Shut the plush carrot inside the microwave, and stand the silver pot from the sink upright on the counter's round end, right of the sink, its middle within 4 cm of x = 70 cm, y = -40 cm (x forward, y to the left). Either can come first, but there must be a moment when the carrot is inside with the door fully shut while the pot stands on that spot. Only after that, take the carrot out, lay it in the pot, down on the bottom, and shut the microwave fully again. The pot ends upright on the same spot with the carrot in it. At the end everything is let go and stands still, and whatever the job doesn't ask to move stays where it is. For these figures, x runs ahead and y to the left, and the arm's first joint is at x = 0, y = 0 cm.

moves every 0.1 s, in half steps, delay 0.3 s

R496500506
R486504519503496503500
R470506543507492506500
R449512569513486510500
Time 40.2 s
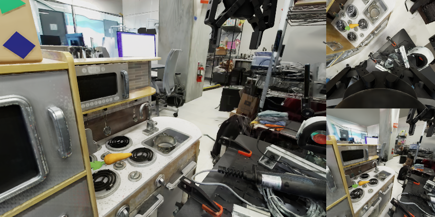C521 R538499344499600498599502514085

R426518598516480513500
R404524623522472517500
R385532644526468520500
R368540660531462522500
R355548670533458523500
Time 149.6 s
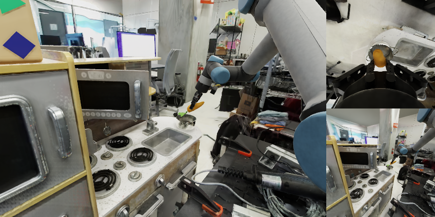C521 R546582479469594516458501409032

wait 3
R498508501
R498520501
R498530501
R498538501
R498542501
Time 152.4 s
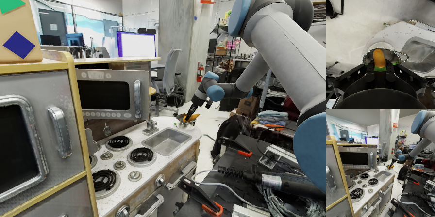C521 R541602482465592518458501409032

R488510503
R490508502
R490506502
R492506501
R493506503
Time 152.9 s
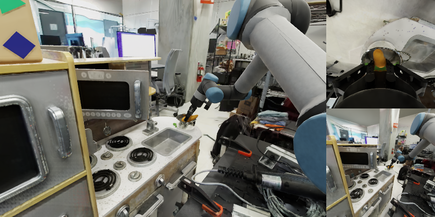C521 R539604483464591518458501409032

R493506503501500502490
R493506503
R492506501
R492506501
R492506501
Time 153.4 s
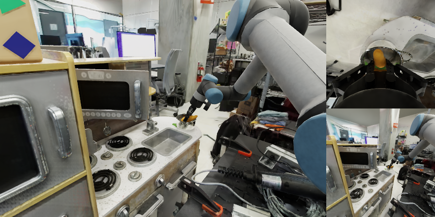C521 R539605483463591518458501409032

R490506502501500502490
R490506502
R490506502
R493504503
R494504502
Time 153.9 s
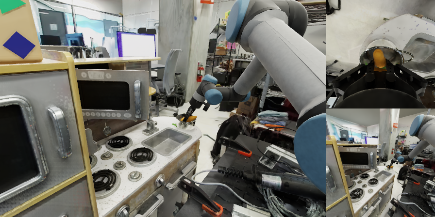C521 R538606483463591519458501409032

R496502502
hold
hold
hold
R497500499501500502520
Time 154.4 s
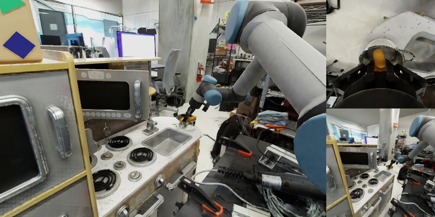C521 R537606484462591519458501409032

R499500498501500502520
R499500498501500502520
R501500497498500501520
R501502497498500501518
hold
hold
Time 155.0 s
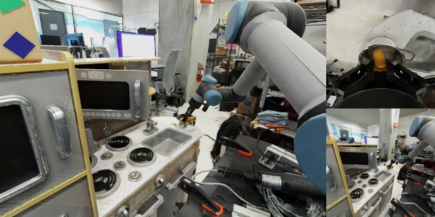C521 R536606484462590519458502409041

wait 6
R503488501
R504476500
R506466500
R508454499
R508448499
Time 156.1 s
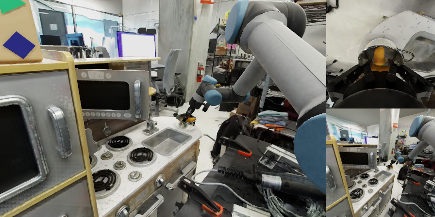C521 R537607483461590518458500409051

R507444497
R507442497
R507442497
R508442499
R508442499
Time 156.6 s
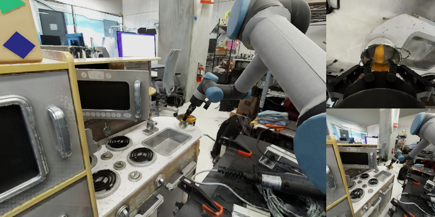C521 R538602483462591518458500409051

R508440499
R507440497
R506452498
R504462498
R502474499
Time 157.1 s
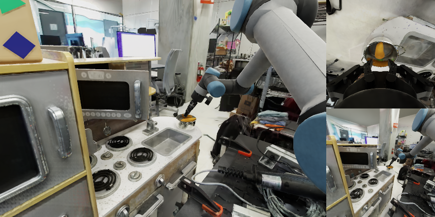C521 R539595482462591518458500409051

R500480500
R501484502
R499486503
R499488503
R498490501
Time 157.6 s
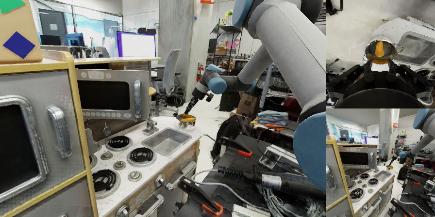C521 R540591482462591518458500409051

R500494500
hold
hold
hold
hold
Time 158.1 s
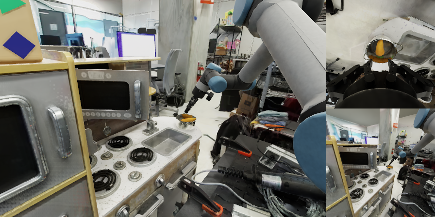C521 R540589482461590519458501409051

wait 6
R494498496501496497500
R477484488504488494500
R451460471509476490500
R418430450515460483500
R388396424520444476500
R359366397526426469500
R339342366532412463500
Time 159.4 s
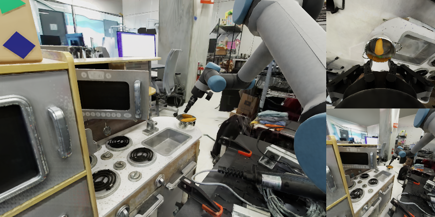C521 R537587480463591518463504407051

R370370388526428469500
R362356363529418466500
R357344337532410463500
R386374364524426470500
R380356334529414466500
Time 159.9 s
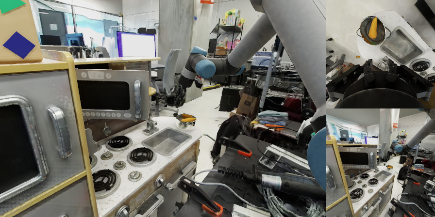C521 R518570466470594518498518402051

R381342305531402461500
R408372337526420469500
R408358307530410463500
R415352284533402460500
R435380325525420468500
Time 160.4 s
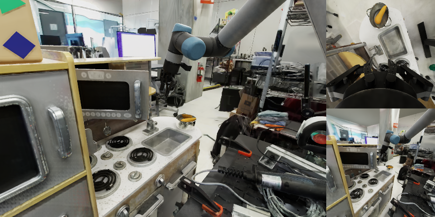C521 R498547440479596521549529417051

R442372301530412463500
R454370287531406461500
R467398329524426470500
R476394315527420467500
R488396312526418465500
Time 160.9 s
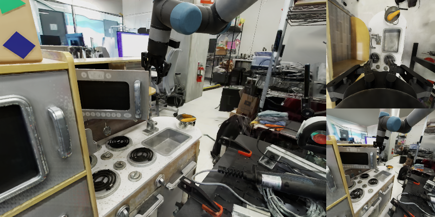C521 R487528413486595528584526452051

R498396305528416464500
R507400310528416464500
R515412329527424467500
R517428360522438471500
R517448397517454480500
